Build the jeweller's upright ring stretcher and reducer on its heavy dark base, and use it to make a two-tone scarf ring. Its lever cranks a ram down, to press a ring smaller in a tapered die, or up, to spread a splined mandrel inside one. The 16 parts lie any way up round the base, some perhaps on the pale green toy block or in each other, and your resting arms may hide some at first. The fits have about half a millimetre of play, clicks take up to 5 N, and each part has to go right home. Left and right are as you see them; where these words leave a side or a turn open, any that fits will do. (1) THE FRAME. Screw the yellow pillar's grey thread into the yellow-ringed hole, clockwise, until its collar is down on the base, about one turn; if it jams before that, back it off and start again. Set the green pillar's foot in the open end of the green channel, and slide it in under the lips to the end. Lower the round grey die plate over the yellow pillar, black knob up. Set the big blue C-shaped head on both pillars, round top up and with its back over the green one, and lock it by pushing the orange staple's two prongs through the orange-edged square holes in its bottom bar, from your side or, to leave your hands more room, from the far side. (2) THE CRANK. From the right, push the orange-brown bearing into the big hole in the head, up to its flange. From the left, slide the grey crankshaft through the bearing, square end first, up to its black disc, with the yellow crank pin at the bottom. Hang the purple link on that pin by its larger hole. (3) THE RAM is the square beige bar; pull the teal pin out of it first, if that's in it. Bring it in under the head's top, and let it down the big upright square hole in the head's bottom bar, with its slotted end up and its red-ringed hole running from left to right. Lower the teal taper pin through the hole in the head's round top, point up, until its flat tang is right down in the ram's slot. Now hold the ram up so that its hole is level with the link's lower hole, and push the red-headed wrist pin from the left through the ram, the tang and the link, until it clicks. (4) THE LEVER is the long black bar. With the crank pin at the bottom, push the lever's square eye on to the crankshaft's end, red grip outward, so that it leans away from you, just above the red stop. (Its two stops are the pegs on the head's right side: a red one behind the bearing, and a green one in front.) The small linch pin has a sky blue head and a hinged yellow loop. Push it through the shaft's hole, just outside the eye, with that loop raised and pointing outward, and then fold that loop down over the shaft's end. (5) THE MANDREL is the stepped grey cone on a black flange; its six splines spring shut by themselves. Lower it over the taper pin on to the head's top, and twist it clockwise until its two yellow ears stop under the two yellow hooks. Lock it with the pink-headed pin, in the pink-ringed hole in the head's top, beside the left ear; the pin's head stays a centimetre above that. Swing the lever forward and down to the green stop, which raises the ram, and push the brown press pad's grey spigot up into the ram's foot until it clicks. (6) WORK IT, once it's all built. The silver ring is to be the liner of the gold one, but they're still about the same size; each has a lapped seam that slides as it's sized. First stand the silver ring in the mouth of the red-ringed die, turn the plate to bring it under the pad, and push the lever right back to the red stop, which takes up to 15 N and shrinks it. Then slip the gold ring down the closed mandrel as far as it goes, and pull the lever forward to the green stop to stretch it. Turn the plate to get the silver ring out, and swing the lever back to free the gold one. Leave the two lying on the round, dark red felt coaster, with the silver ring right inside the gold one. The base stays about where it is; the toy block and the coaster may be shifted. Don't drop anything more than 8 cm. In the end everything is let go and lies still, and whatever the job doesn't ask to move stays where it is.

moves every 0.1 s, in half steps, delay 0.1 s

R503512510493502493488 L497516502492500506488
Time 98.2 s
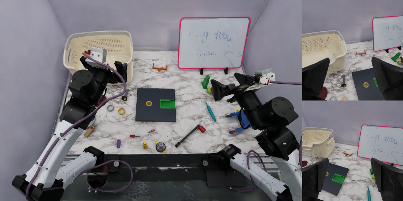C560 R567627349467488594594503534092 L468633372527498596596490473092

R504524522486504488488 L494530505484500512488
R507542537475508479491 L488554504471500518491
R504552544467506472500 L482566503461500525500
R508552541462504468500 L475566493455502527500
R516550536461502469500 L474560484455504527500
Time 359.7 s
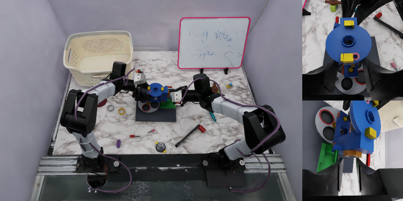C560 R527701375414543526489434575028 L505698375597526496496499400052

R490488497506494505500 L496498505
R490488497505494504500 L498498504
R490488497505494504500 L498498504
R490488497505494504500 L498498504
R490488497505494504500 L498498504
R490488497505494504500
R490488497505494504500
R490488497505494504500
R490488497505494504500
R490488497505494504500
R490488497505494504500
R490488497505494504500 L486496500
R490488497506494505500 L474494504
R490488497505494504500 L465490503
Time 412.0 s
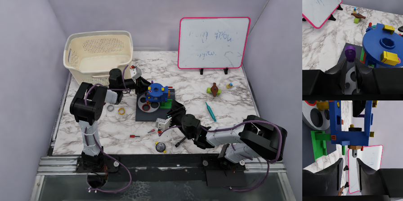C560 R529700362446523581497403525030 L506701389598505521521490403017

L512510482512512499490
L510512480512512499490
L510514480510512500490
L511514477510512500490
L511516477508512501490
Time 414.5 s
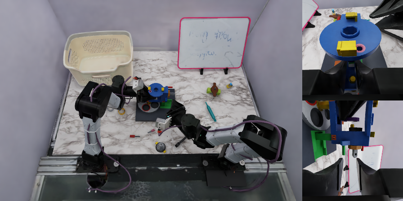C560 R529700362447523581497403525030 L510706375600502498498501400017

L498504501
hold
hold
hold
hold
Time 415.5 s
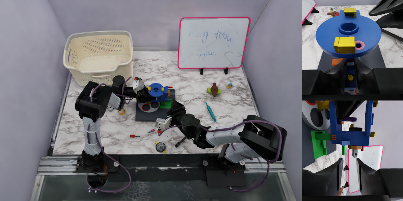C560 R529700362447523581497403525030 L510707375600502497497499400017

L511496502503504483490
L510494503501502487490
L507496503498500494490
L505498504
L505500504
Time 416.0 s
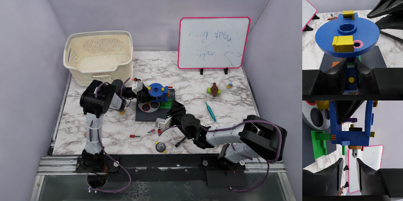C560 R529700362447523581497403525030 L511707375600496495495502400017

L505500504
L503500505
L503500505
L502500503
L502500503
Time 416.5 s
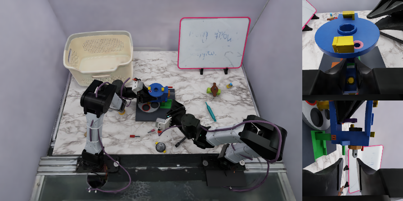C560 R529700362447523581497403525030 L511707375600496495495501400017

hold
hold
hold
hold
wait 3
L498502504500498503490
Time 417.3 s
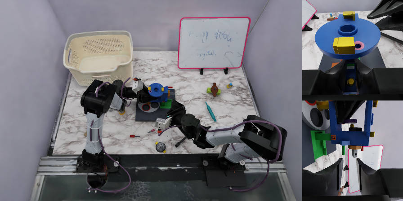C560 R529700362447523581497403525030 L512707375600496495495501400017

L498502504499498506490
L497504502500496507490
L495504503500496507490
L494504502501496509490
L494504499500496507490
L494502499
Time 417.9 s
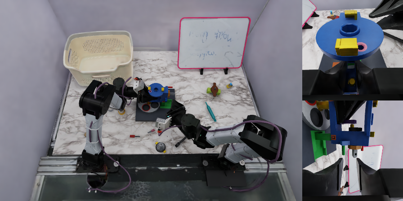C560 R529700362447523581497403525030 L512707376600499496496500400017

L496500498
L495500496
L497500495
L497500495
L498500494
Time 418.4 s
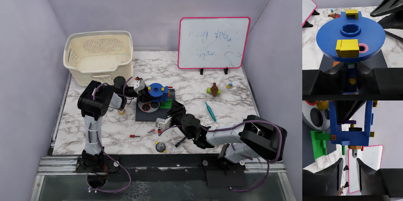C560 R529700362447523581497403525030 L512707376600501497497501400017

L498500494
L498500494
L498500494
L498500494
L499500496
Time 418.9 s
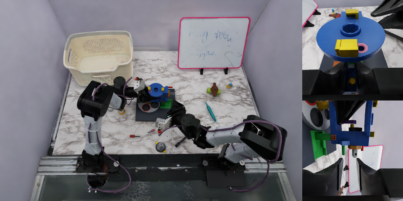C560 R529700362447523581497403525030 L512707376600501499499501400017

L499500496
L499500496
L499500496
L497500492
L497500490
L497500490
L498500494
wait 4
L504500495
L506500495
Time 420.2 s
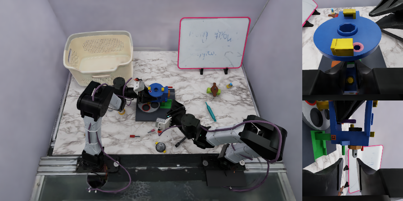C560 R529700362447523581497403525030 L511707375600501498498500400017

L510500497
L513500498
L514500500
L516498501
L518498502
L520500500
L518500504
L515498507
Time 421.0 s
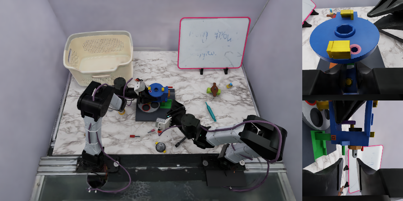C560 R529700362447523581497403525030 L512707374600501497497500400017

L515498507
L515498507
L515498507
L513500505
L512500503
L511500505
L511500505
L511500505
L511500505
L512500503
L511500505
L511500505
L511500505
L511500505
L505500506
L497500510
L491500509
L489500508
L490500510
L490500510
L494500509
L499500508
L501500509
L503500508
L506500508
L507500507
L510500507
L513500508
L515500507
L516500508
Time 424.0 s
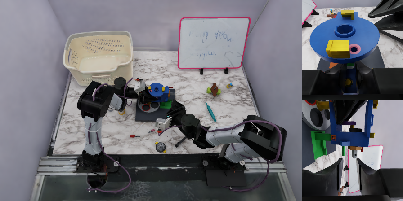C560 R529700362447523581497403525030 L513707374600501498498500400017

L515500507
L515500507
L515500507
L515500507
L515500507
L515500507
L515500507
L515500507
L515500507
L515500507
L515500507
L515500507
L515500507
L509500506
L503500508
L502500506
L497500507
L490500507
L484500509
L486500508
L487500509
L489500508
L487500509
L487500509
L487500509
L492500506
L492500506
L494500505
L495498506
L496498505
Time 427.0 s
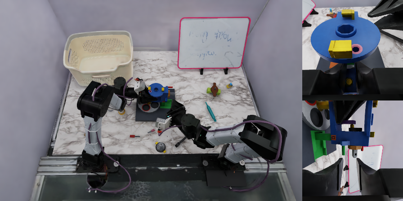C560 R529700362447523581497403525030 L512707374600501497497499400017

L498498504
L501498504
hold
hold
hold
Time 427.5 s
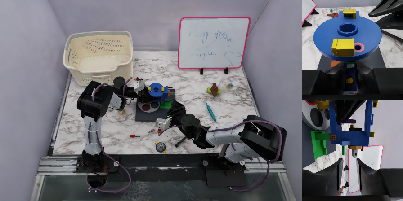C560 R529700362447523581497403525030 L512707375600501497497499400017

hold
L500498503
L500500507
L499498506
L499498506
L501498502
L506500498
L506500498
L509498499
L509498499
L512500499
L513500498
L516498498
L516498498
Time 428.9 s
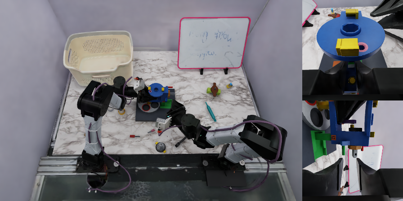C560 R529700362447523581497403525030 L512707376600501497497500400017

L518500497
L519500496
L521502495
L518500497
L518500497
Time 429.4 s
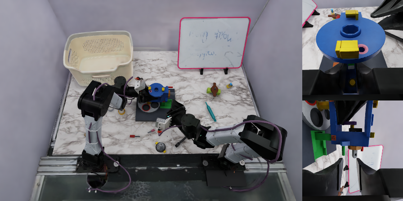C560 R529700362447523581497403525030 L513707376600501498498500400017

L516500496
L516500496
L516500496
L516500496
L515500497
L515500497
L515500497
L515500497
L515500497
L515500497
L515500497
L515500497
L515500497
L515500497
L512500496
L511502495
L510502493
L509502491
L509502491
L510502490
L509502489
L509502489
L509502486
L509502486
L509502486
L511502485
L509502486
L509502486
L509502486
L509502486
L509502486
L511502485
L509502486
L509502486
L509502486
L509502486
L509502486
L509502486
L509502486
L508502484
L507502485
L504502485
L501502487
L501502487
L501502487
L500502486
L498502487
L498502487
L498502487
L498502487
L498502487
L498502487
L498502487
L499500488
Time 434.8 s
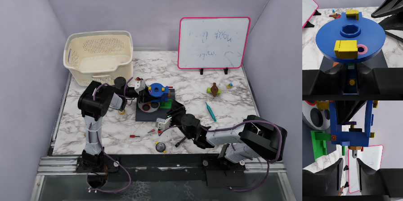C560 R529700362447523581497403525030 L513707376600501500500501400017

L500502490
L500502490
L495500496
L490500503
L491500501
